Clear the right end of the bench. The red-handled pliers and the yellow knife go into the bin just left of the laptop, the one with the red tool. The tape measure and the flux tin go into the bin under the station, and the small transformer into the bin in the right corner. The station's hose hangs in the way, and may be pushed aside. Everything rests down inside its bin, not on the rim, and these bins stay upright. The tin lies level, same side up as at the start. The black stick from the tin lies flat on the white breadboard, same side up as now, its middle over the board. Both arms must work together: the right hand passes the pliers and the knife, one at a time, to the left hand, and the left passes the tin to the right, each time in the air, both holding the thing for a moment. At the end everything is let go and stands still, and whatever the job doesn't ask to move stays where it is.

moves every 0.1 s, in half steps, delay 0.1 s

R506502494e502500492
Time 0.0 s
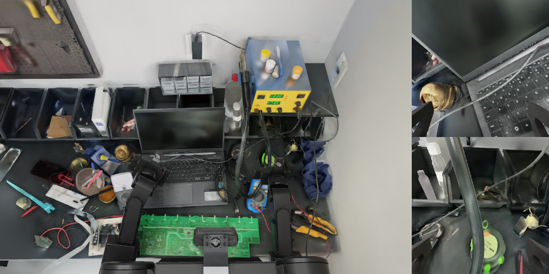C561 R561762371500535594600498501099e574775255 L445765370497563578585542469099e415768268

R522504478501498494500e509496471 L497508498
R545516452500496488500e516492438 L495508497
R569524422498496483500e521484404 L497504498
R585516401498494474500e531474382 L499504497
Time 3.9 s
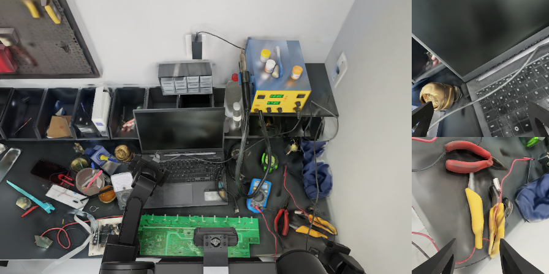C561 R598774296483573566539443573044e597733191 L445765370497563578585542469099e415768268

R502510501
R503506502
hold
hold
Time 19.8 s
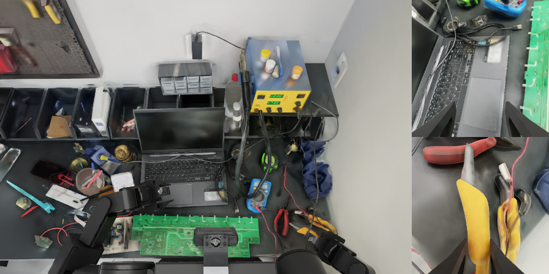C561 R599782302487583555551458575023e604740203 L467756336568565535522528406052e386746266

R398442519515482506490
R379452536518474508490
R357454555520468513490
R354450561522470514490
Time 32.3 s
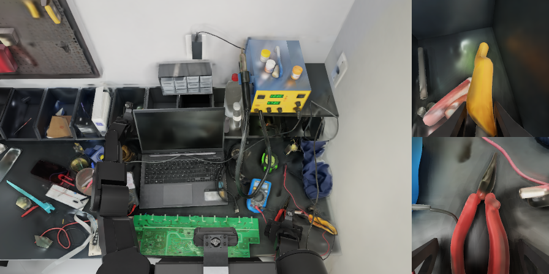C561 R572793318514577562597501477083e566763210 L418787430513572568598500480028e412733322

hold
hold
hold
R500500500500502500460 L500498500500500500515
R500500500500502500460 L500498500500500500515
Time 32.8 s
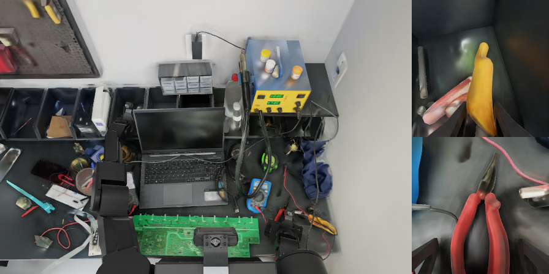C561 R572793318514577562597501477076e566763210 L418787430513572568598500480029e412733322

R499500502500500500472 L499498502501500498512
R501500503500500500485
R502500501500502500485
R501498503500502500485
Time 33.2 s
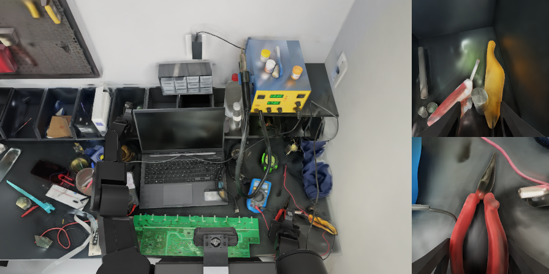C561 R572793318514577562597501477057e566763210 L418787430513572568598500480041e412733322

hold
R498476503 L496478495505498498500
R493458501 L491458491511498497500
R484428505504498497490 L487434486520498497500
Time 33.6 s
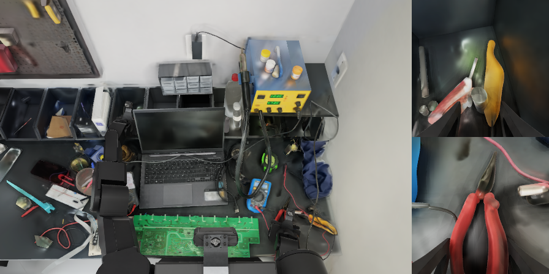C561 R572793317514579560597500476057e566764210 L418784430514572568598500480041e411734321

R475402511508494498490 L473444471517494498500
R451388518516484500490 L477452446517494498500
R435390519519474499490 L484454427514494499500
R421414513518462496490e528506520 L491458406513500501500
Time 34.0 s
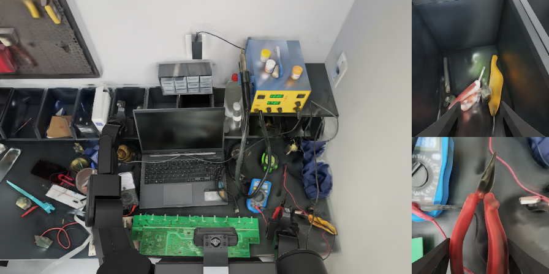C561 R565779317510578562599500484057e567765212 L414773424511564576599500485041e406742309

R421430515519456495490 L493454398512502500500
R425452511516452493490 L496450381509514500500
R432460515517452494490 L501448368505524503500
R435470514516450495490 L495454362502528505505
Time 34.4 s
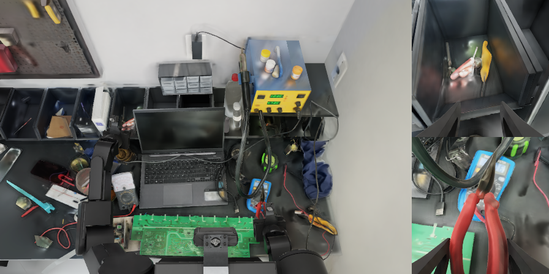C561 R549769318491573568599497516057e573765216 L414765403517560578598498480041e398750289

R438474516517452494490 L499454362502530505505
R439480514516454493490e545506550 L508464379501532510500
R437486515514452496490e539510558 L519472392503538511500e456468418
R436490520514452496490 L528480413504542514500
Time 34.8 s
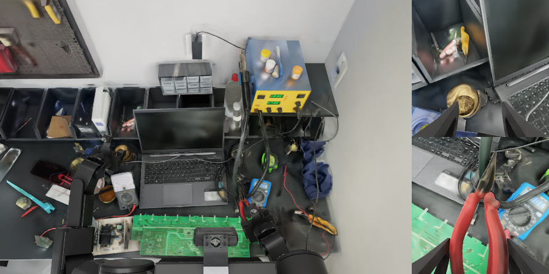C561 R535765319469567568587491549057e584766224 L416758378532561573591502458045e387746269

R437496522514454492490 L528488424503542515500
R429496525513452493490 L533492433503544515500
R425496527510452494490 L537496438502546517500
R425496545513454493490 L544502442502548517500
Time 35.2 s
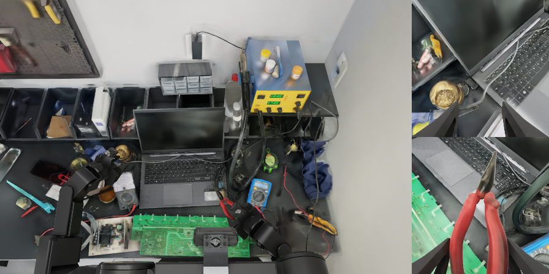C561 R520764322448562559564483575057e590768240 L422754365547562562572513432045e380739262

R416498552513454493490 L546502446502548517500
R408502563511456492490e466512643 L549498454504548518500
R399502570510456494490e451504649 L552490460505548519500
R400498568508460498490 L556484469508548518500
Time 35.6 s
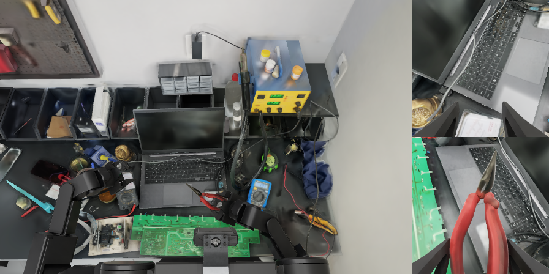C561 R503764331434561543533472590057e588770266 L432755353559568543542520411045e376733265

R414498560509464496490 L560488467508550518500
R437502547505474496490 L567488474506548517500
R449500538501482498490 L574488477506548517500
R470498520502490501490 L585486479506550515500
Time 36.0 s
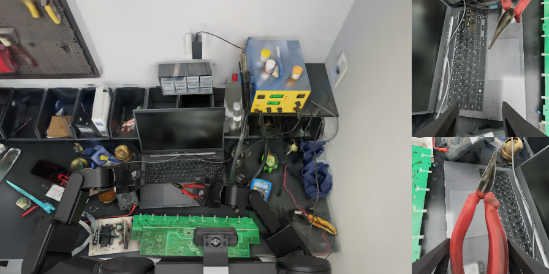C561 R488764341427561530511467594057e581768288 L444754348561575525506527404045e376729275

R487496511 L590486482505548512500
R495496504 L578490484505540507500
R496494503 L559492485503532506500
R496492503 L534498489501516503500e508486532
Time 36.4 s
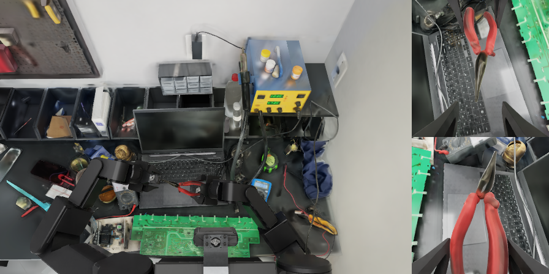C561 R485764342426561528508467594057e579767291 L457752345559580511476530408045e379726290

R496492503 L519496495501506498500
R496494503 L503502495
R496494503 L504500493
R496494503 L504500493
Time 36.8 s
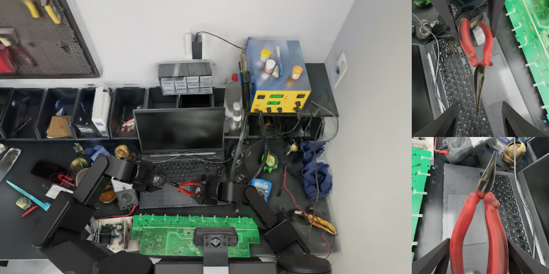C561 R485764342426561528508467594057e579767291 L460751344559580508471530409045e380725293

R499496502 L504500493
L502502497
hold
hold
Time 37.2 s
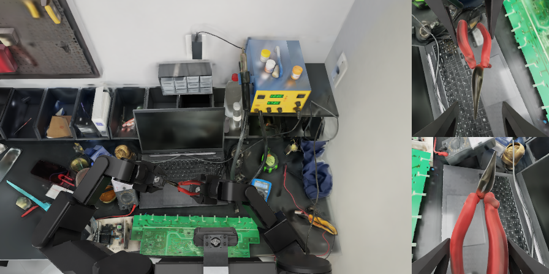C561 R485764343425560528508467594057e579767292 L461751344559580508471530409045e381725294

hold
L512514500499502502500
L521528503
L532538509497504501500
L540540506
L528542507
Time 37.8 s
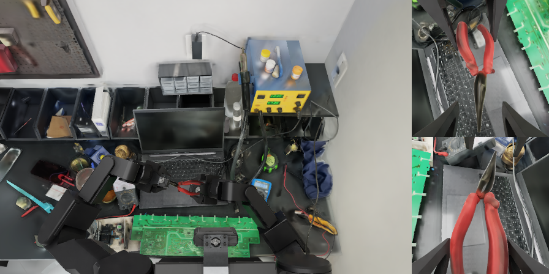C561 R485764343425560528508467594057e579767292 L465754345558581508468531411045e383728296

L522536501e513512510
L511522504e502496508
L501512498
L497502505
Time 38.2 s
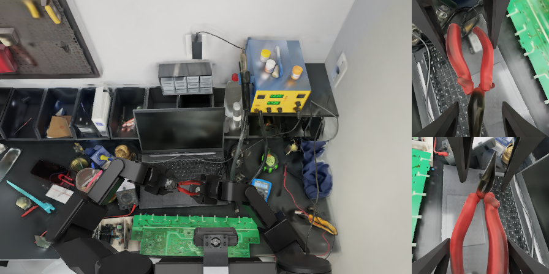C561 R485764343425560528508467594057e579767292 L469761344559581505467529410045e386731297

L496500507
L496500507
L496500507
L496500507501500503460
L497500505502500501460
L500496504500500500470
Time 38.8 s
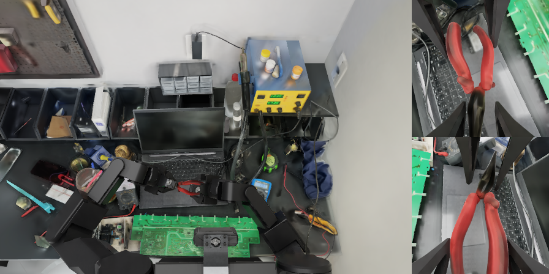C561 R485764342425561528508467594057e579767292 L469761345558581505468529410023e386731297

L498500499500500500484
L499500502500500500484
L500500500500500500484
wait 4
R500500500500500500523
R500500500500500500523
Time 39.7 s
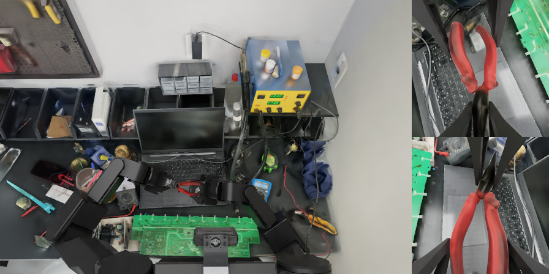C561 R485764342425561528508467594059e579767292 L469761345558581505468529410016e386731297

R500500500501500498517
L504498497
hold
hold
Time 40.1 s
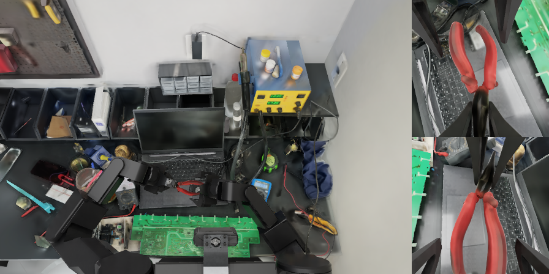C561 R485763343425560528508467594077e579767292 L468761346558581506468529410016e386731297

hold
R507494495501502503507 L477496503
R517488491503504504507 L455490507
R526484482506506506513 L433488518497484498490
R535484478505508507510 L424490522496472495490
R537496479503508504510 L435492514492464489490e455468445
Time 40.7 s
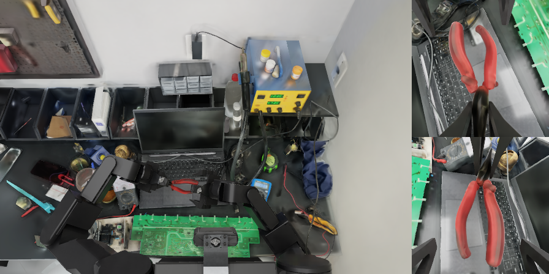C561 R486760341424557531511464593090e580767290 L461758347560580507471530409016e383728294

R527496485503506504505 L447500505486460483490e458470440
R517498491 L443504500486460488490
R513504493 L453502499486456483490
R512508495 L454498500488456484490
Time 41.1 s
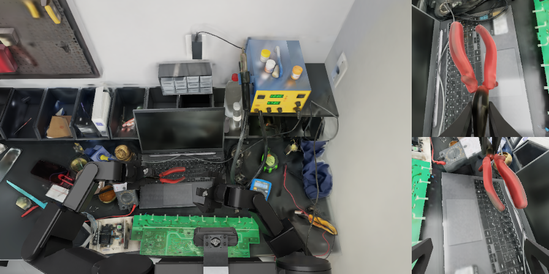C561 R489758340423554534515463592096e582768286 L451757351565573520504523403016e376724283

R510508494 L456494496489458482490
R510508494 L456494501491458483490
R506508497 L456496501490458485490
R503504499 L456494505492458486490
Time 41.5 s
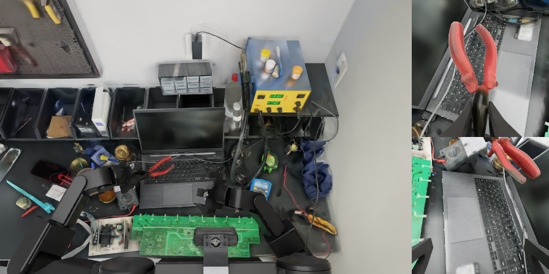C561 R490758339423554534515463592096e583768285 L442756353565566537539513409016e372722271

L455494507493460487490
L454496513495458488490
L454496518494456490490
L453496522498456492490
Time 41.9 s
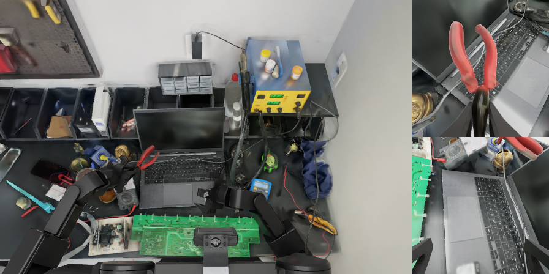C561 R490759339423554534515463592096e583768285 L432756358556562555568504427016e370720264

L454496529501458494490
L456500537503456495490
L460504544505456496490
L469510551503458495490
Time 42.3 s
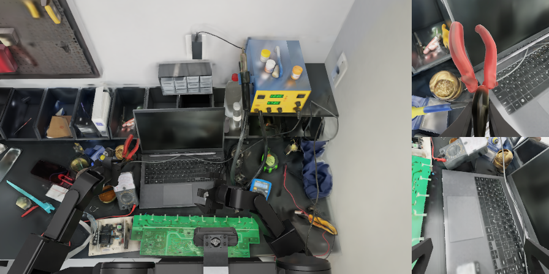C561 R490759339424554534515463592096e583768285 L419755366535561572589502455016e372724261

L468508565504458497490e544574536
L482506593506464497490e555578570
L492512612506466494490
L496524614502476497490
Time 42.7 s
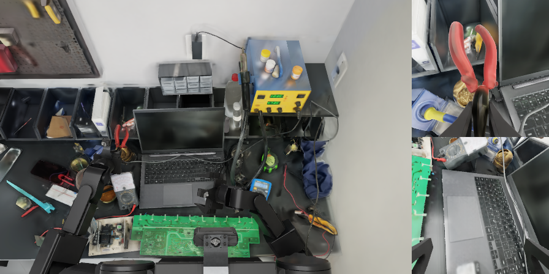C561 R490759339424554534515463592096e583768285 L413758381512559580599502483016e380737269

L503532605497484496490
L497536597494486499490
L500534594494490499490
L499532589493492501490
